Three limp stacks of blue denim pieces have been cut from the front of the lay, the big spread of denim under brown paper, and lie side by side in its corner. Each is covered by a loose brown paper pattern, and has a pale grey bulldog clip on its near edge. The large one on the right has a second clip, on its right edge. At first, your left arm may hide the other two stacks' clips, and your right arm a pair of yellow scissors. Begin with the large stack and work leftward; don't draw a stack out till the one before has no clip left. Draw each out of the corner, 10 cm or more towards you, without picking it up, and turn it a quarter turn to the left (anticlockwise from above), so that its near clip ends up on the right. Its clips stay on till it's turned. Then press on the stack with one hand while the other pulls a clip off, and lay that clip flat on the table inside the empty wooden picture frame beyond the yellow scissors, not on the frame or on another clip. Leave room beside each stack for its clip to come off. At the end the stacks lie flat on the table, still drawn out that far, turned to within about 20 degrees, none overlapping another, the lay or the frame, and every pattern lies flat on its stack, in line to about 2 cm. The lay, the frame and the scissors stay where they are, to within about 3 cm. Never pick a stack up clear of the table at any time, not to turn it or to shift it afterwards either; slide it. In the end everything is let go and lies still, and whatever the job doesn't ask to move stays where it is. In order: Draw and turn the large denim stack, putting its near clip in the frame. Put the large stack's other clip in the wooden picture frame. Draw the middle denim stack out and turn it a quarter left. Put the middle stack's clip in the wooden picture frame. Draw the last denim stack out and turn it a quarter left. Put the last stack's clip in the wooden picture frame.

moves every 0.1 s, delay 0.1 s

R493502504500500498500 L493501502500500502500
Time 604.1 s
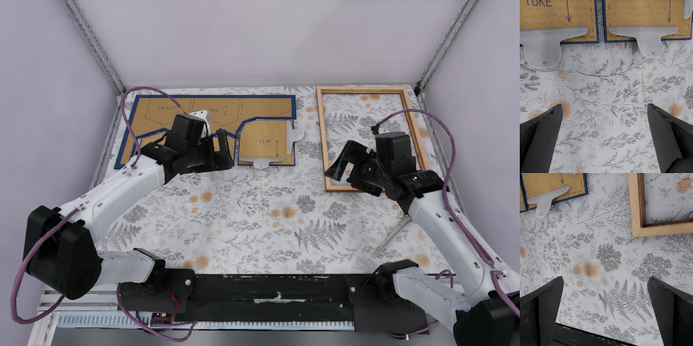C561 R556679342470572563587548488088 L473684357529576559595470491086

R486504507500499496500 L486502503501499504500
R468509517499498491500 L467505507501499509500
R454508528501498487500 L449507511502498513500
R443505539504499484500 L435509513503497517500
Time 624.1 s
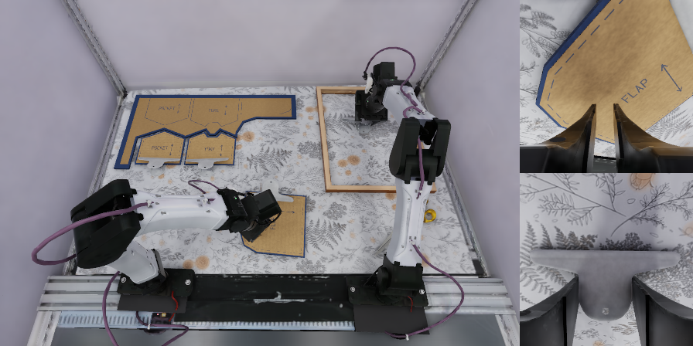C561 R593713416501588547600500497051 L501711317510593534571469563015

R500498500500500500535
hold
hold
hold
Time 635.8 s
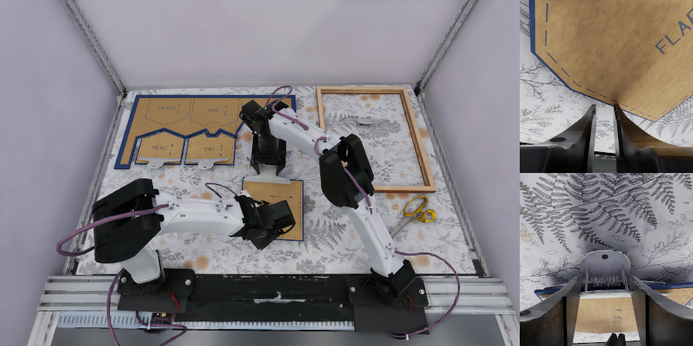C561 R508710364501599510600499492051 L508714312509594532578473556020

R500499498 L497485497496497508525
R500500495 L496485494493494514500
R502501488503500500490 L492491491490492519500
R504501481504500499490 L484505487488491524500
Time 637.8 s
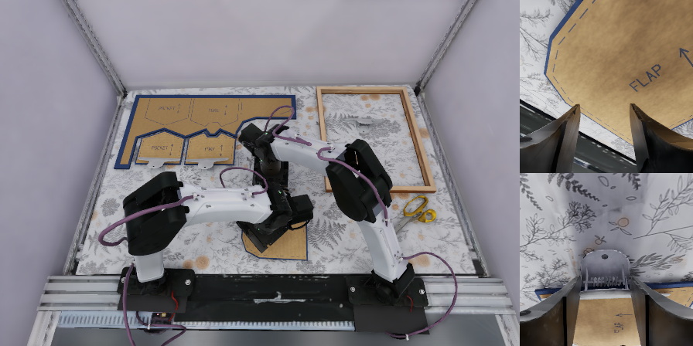C561 R509714350503599516600499492051 L506710309483597519575501566049

R501497501
R503499501
R503500500
R503501500
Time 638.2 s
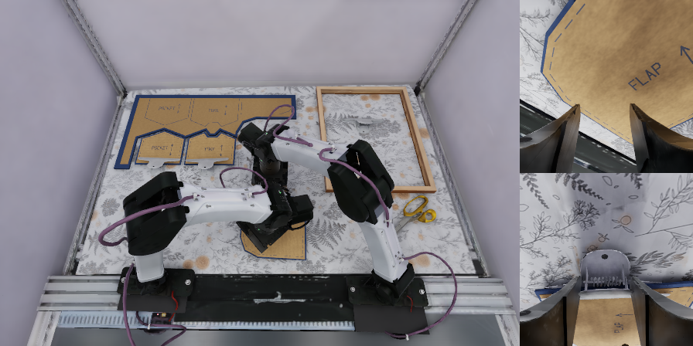C561 R509713350502598518600499491051 L506710309483597519575501566049

R503501500
R502501500
R502500500
hold
L500507501
L500513501
L496521497499500502500
L490527492496500504500
L486526490495500505500
L486520489495500505500
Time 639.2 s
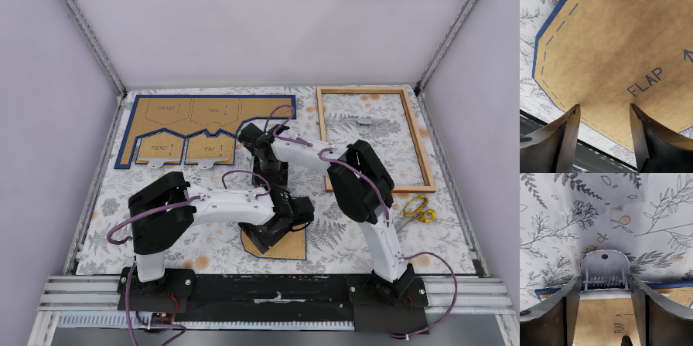C561 R509713350502598518600499491051 L507713309483597519575501566049

R500499503 L475529478490501510500
R500499506 L463540466484501516500
R501498513 L459543464483501517500
R500497521 L456544462482501519500
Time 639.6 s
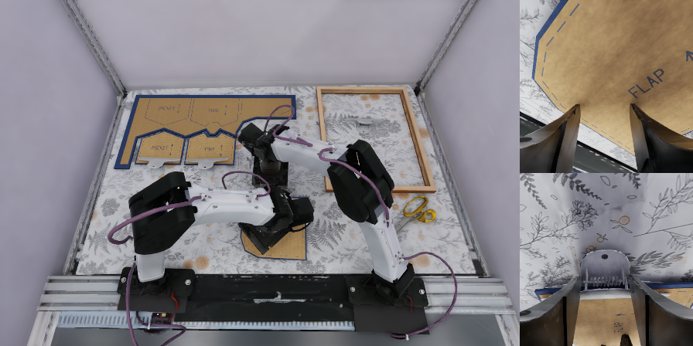C561 R509713350502598518600499491051 L507714309483597519575500566049

R501496530 L458540462482501518500
R502494539 L459539463482501518500
R503491548 L459539463482501518500
R504487557506500501490 L459539463483501517500
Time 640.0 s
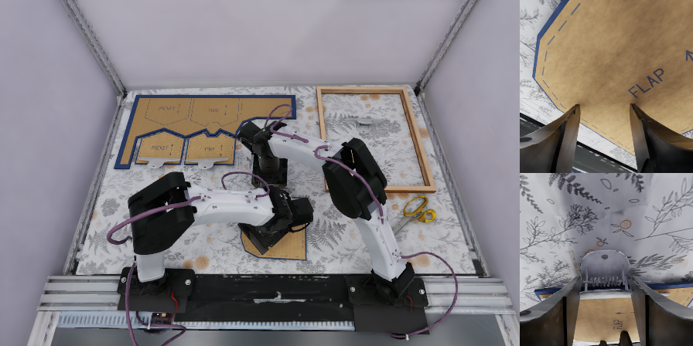C561 R509714351504599510600497492051 L507714309483597519575500566049

R505485566510500502490 L459538463482501517500
R506484571513501502490 L459539463482501518500
R506483573514501503490 L459538462482502518500
R500500500500500500490 L500500500500500500500
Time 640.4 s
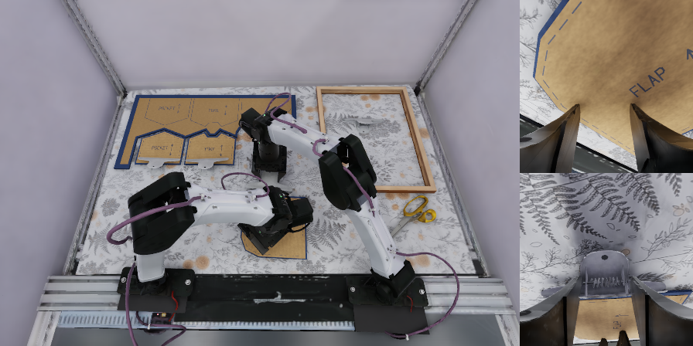C561 R509710364502599513600499492051 L507714309483597519574500567049

R500500500500500500490 L500500500500500500500
R501514482494499497490
R492498502 L499502498
R491497509502501504490 L499502498
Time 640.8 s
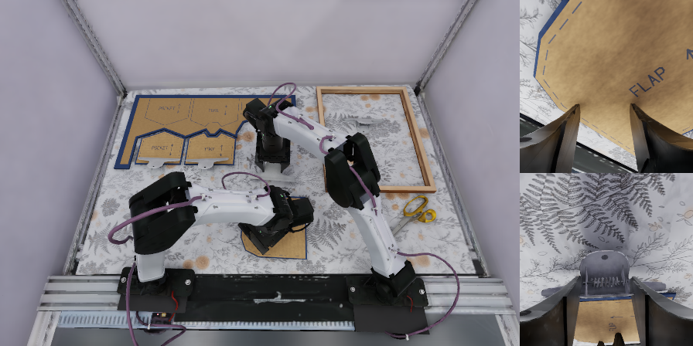C561 R511708366503599515600498493050 L507714309483597519574500567049

R494501506 L499502498
R495502505 L499502498
R496503504 L499502498
R497505502 L499502498
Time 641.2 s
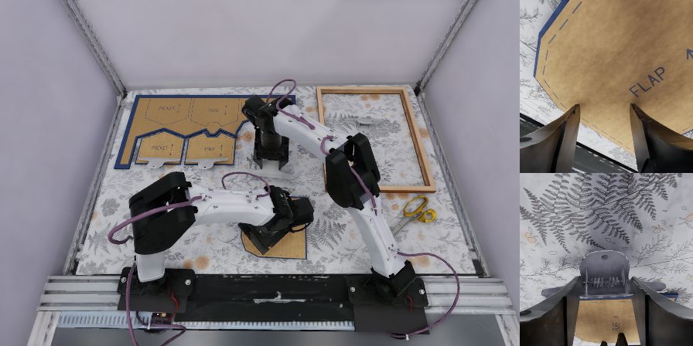C561 R509706367501598518600500493050 L507714309483597519574500567049

R498507500 L499502498
R499507500 L499502498
R500507500 L499502498
R501506500 L499502498
